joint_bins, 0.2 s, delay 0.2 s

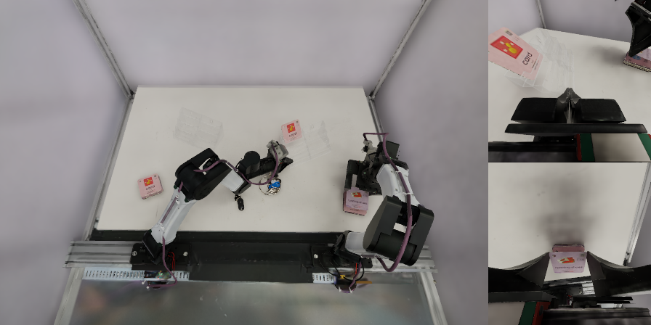R joints -22 77 46 -40 -4 -10, 231 -392 48, 32 -5 -95, -19 -98 -2, 78. L joints -48 134 64 70 16 1, 354 -153 41, 42 -90 -7, -91 -42 -2, 0. Camera -179 11 941, 50 2 -87, 2 -100 -1

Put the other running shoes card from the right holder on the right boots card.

128 128 128 128 128 128 205 128 128 128 128 128 128 0
